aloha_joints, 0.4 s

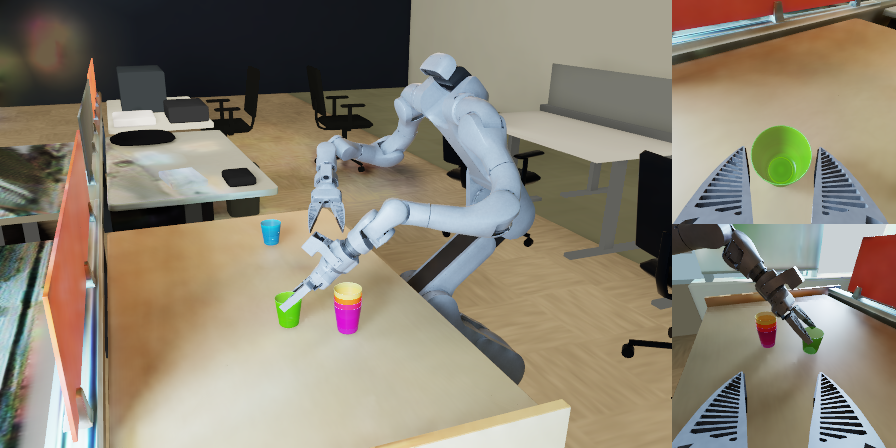R joints -68 -43 2 -136 20 -39 52, 387 -24 189, 29 82 -50, 94 -34 0, 92. L joints 46 53 12 -112 -40 51 -18, 573 209 83, 57 -42 -71, -59 -81 0, 90. Camera 980 1686 864, -32 -88 -34, -94 34 0
[0.799, 0.924, 0.215, -1.948, -0.702, 0.895, -0.320, 0.75, -1.182, -0.758, 0.043, -2.381, 0.351, -0.684, 0.912, 0.77]

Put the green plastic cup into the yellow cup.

[0.794, 0.923, 0.218, -1.944, -0.700, 0.894, -0.320, 0.65, -1.182, -0.758, 0.043, -2.381, 0.351, -0.684, 0.912, 0.78]
